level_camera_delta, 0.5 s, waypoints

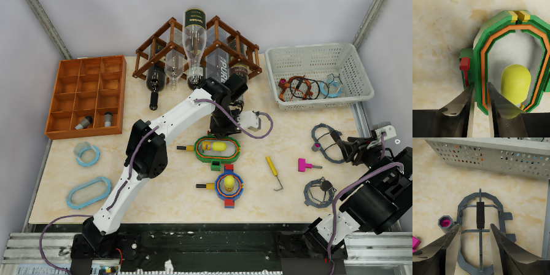R 410 860 457, -36 17 92, 93 8 35, 34. L 16 908 512, 25 97 -3, -9 -1 -100, 14. Camera 957, -3 87 48, 100 4 0

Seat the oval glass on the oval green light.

R500500500500500500499 L437457471503492496508
